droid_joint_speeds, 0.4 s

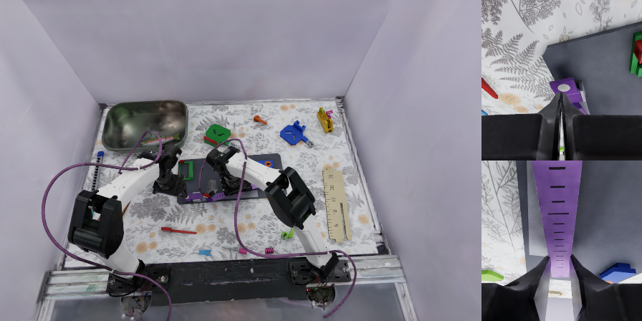R joints 44 128 99 -67 6 -60, 313 -76 30, 1 -16 -99, 97 24 -3, 24. L joints -20 101 68 -58 0 -95, 281 166 55, -1 -1 -100, 97 -25 0, 0. Camera -81 -27 966, 48 -3 -88, -4 -100 1

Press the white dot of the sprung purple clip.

[0.00, 0.00, 0.00, -0.01, 0.01, 0.01, 1.00, -0.01, 0.00, -0.01, 0.00, 0.00, -0.01, 1.00]
